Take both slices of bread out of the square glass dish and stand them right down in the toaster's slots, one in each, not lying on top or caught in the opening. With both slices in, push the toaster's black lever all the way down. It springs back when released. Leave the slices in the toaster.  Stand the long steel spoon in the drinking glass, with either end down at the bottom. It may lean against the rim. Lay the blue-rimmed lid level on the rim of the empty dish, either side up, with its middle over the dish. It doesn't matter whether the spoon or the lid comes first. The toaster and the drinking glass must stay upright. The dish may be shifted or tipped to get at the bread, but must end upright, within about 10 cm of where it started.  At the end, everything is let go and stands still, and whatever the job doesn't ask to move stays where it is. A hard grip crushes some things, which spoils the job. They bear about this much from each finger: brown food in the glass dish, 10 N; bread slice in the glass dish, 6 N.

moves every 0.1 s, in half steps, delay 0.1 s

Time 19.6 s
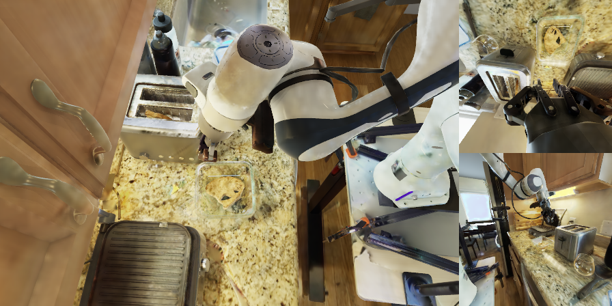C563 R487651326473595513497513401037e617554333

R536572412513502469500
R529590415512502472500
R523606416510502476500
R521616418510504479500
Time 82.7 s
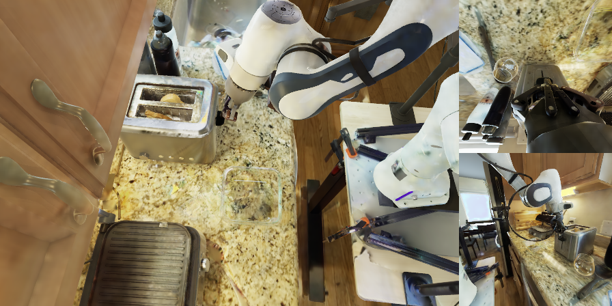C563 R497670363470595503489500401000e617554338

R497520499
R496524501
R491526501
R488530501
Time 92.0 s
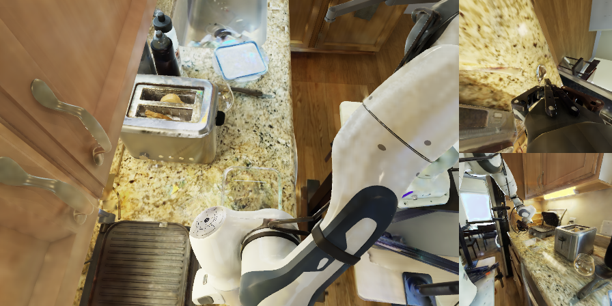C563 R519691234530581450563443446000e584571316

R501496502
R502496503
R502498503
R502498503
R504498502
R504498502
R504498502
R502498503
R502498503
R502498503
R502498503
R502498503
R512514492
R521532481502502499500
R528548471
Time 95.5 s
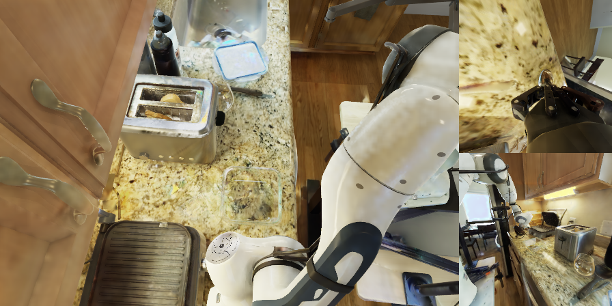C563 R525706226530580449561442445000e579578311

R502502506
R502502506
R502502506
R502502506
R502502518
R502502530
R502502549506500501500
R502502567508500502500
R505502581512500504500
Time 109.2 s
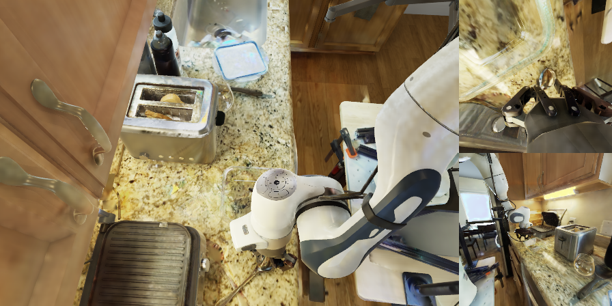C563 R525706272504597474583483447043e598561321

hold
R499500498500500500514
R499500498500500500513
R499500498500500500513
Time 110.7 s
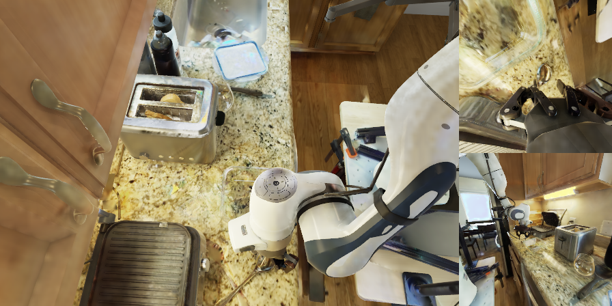C563 R524699272505598479581483444056e601560323

R431454456527528479495
R422462450529528478495
R415474447530528477494
R411486445530528477500
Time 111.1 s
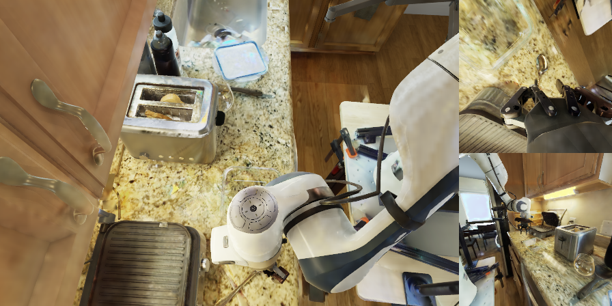C563 R517686268513599494569486429051e599562320

R408492444532528476500
R407494443532528476500
R425508452522518482500
R443520459512508489500
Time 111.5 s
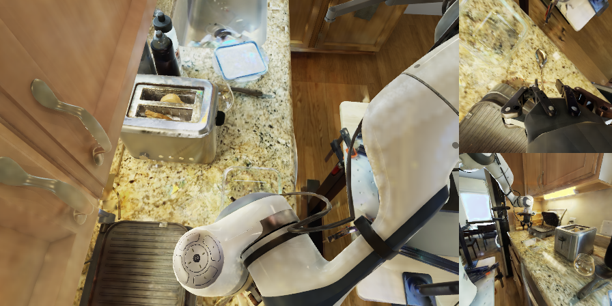C563 R508679263524597507556492418050e590568314

R464530472504502495500
R478530481
R485524486
R488520486
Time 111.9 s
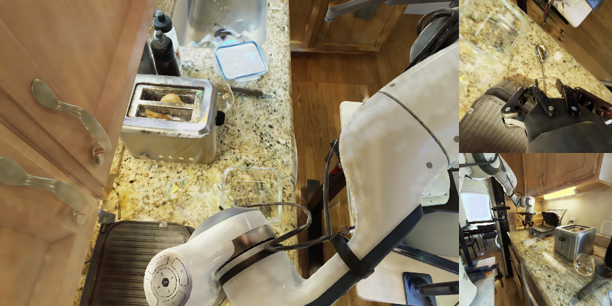C563 R505681261526596508554493416050e584573311

R490518485
R491516487
R494512492
R498506497
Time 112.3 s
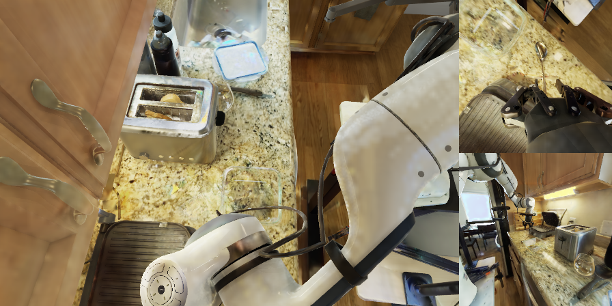C563 R503683259526596509555493417050e583575310

hold
R503494501
R503494501
R504494499
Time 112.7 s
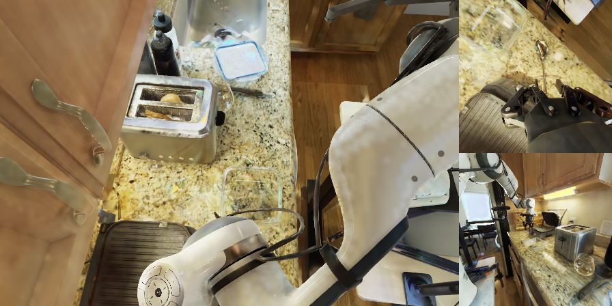C563 R503684259526596509555493417050e582576309

R506496501
R506496501
R506496501
R506496501
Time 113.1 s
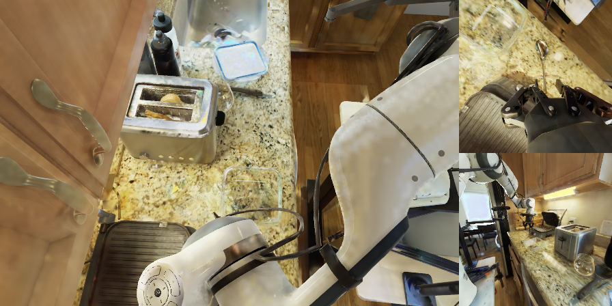C563 R503684259526596509556493417050e582576309

R506496501
R506496501
R504498502
R505498504
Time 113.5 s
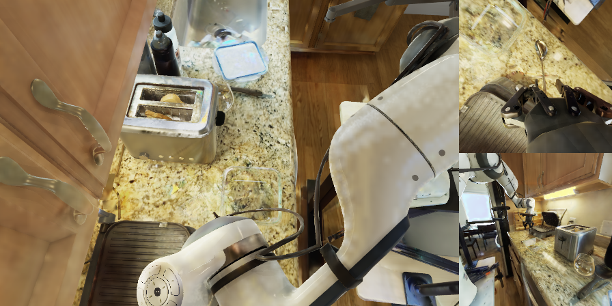C563 R503683259526596508555492417050e582575309

R505500504
R505502504
R504502502
hold
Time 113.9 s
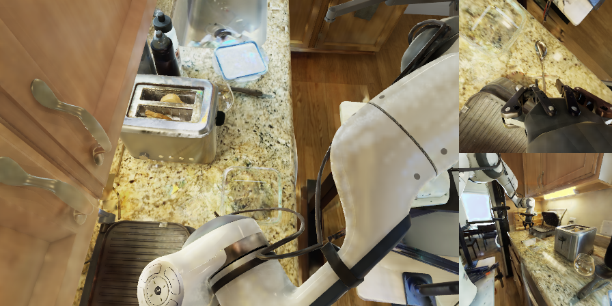C563 R504683259527596508555492417050e582575310

hold
hold
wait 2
R503528498498496501491
R509556496498492501491
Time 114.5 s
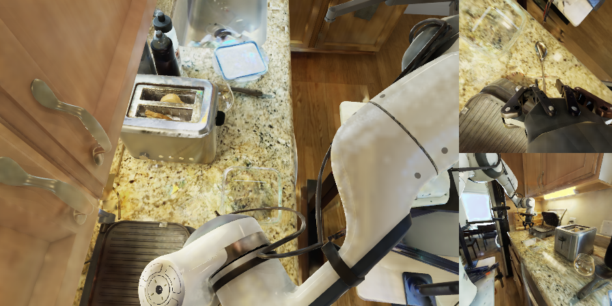C563 R504683259526596508556492417050e583575310

R514580495499488503485
R518596495499488503494
R514596493501488502491
R511592495502488503500
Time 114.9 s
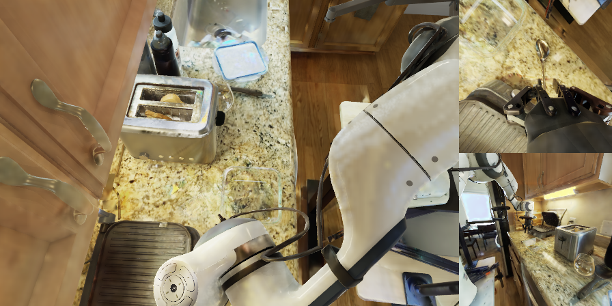C563 R507694260526596508559491420035e582576309

R505578497504492502500
R501566497504494502500
R499550498505494504500
R495540496505494504500
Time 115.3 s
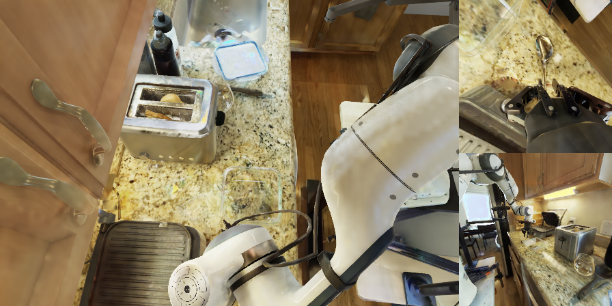C563 R509703260526596508561490421032e581577308

R493532497505496504500
R493530497505496504500
R491526497505496504500
R491522497505496504500
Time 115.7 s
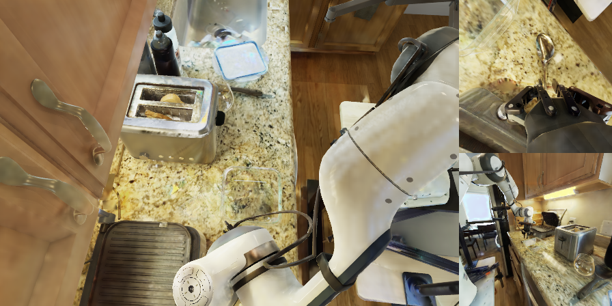C563 R510705260525596508561490421032e580578308

R489518495505496504500
R488518496505496504500
R488516496505496504500
R489516495504496502500
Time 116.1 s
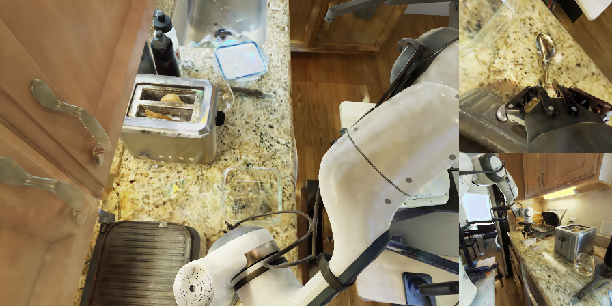C563 R510706260525597508561491422032e580578308

R491516494
R491512494
R489506495
R491506497
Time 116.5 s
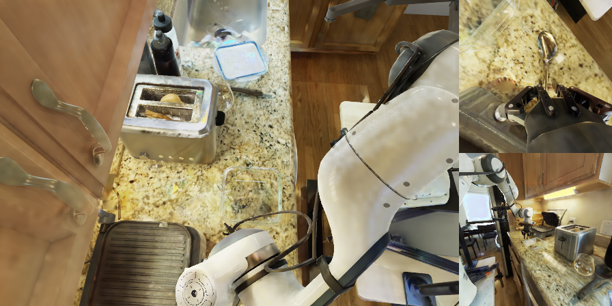C563 R510707260524597509563492423032e580579307

R493506497
R494506499
R497506499
R497502499
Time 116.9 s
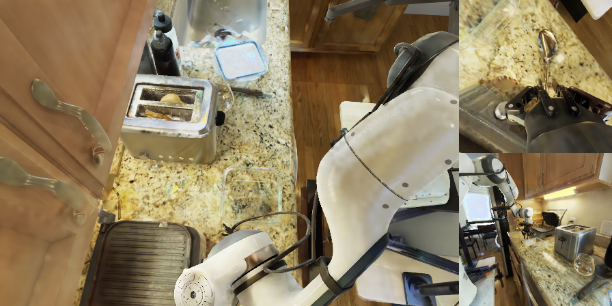C563 R509707259524597509563492423032e579579307

hold
R498500501502502499468
R500500500502502499468
R500500500502502499469
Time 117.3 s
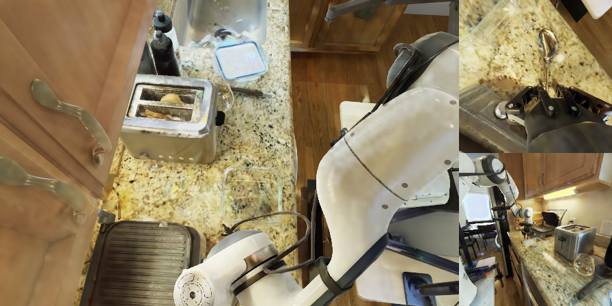C563 R509707259524597509563492423017e579579307

R501502502502502499483
R503500501502502499489
R503500501502502499489
R503500501502502499489
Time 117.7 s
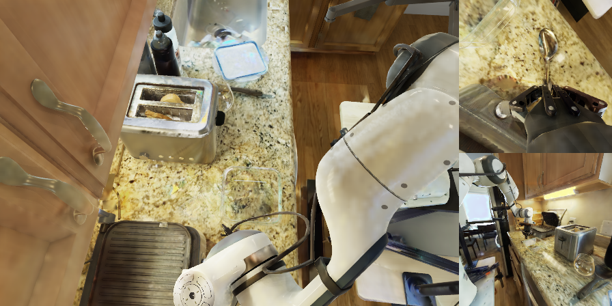C563 R509707259524597509563492423011e579579307

hold
hold
R501482504
R501464509
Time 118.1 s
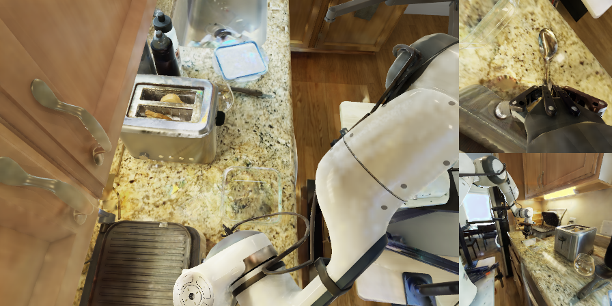C563 R509707259524597510562492422011e579580307

R500440517
R497418524
R501396548498502504490
R509382569496502505490
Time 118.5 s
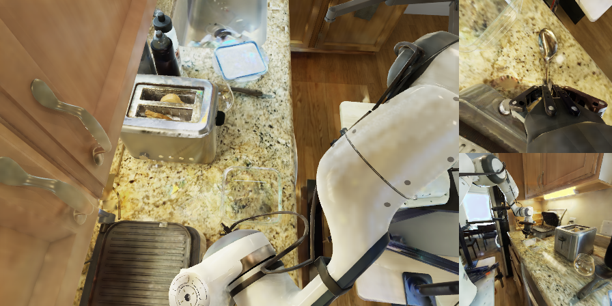C563 R508702261525596511562493422011e581577309

R519374594494502509490
R533374611492502510490
R544380627490502510490
R551386635487504509490
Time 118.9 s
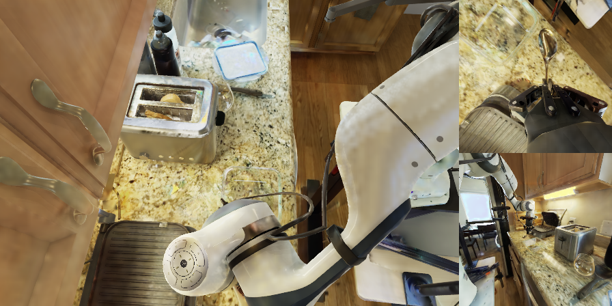C563 R507686272522597509559494420011e588569316

R554398645478508508490
R556410651470514506490
R553418655460518506490
R550424657457520505490
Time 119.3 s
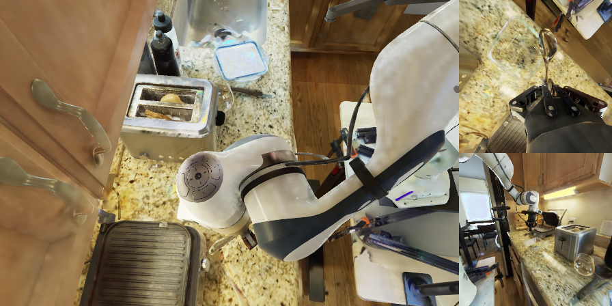C563 R510674294521598499553488416011e601560326

R546428655457520508490
R547428650457522508490
R547428642455522509490
R544428637456522511490
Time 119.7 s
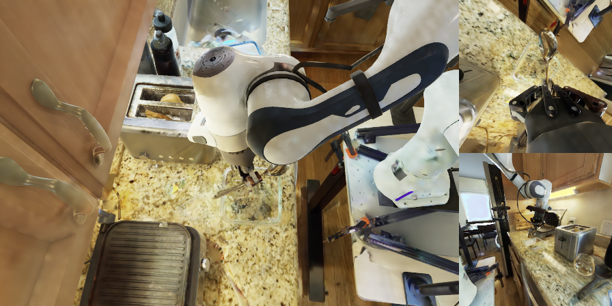C563 R513665320518596480542474413011e611555335

R539430634457520515490
R531434629459522518490
R525440624462522526490
R518446621466522531490
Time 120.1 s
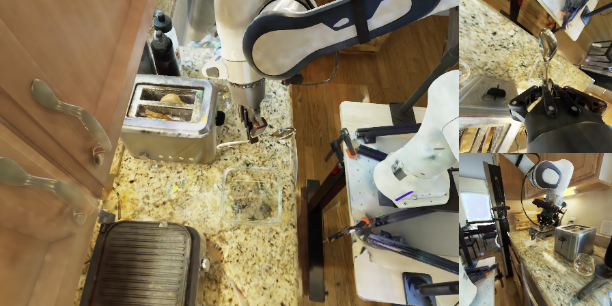C563 R516657344510592462532461414011e617554341

R513450617468524539490
R509454615472524544490
R506458615472526548490
R500460616476526550490
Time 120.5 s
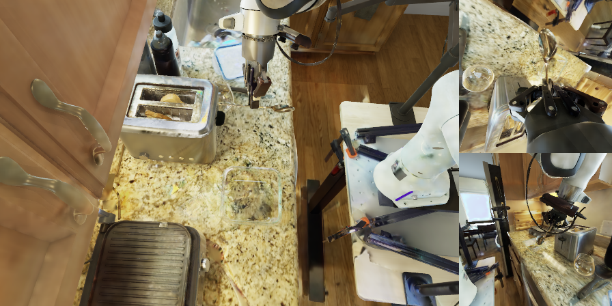C563 R516653365492587451527455415011e621554345

R491464611480526552490
R481468606486526551490
R461476588494524548490
R443484576499522544490
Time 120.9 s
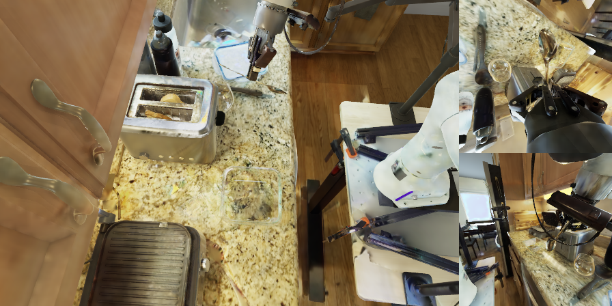C563 R514649383467579448525454415011e622554347

R424496559506520540490
R411504551512518535490
R404508551515518533490
R397506551518518534490
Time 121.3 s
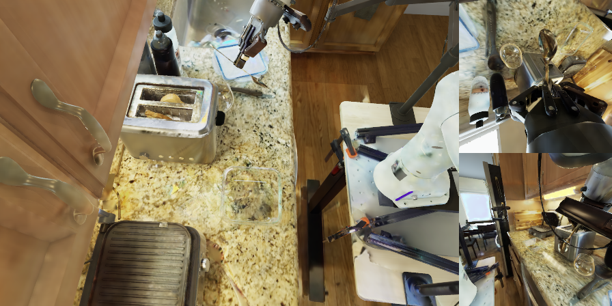C563 R503649391450574455523461411011e618555348

R394502551518518534490
R395500555520518532490
R397500559520518532490
R399500562520518532490
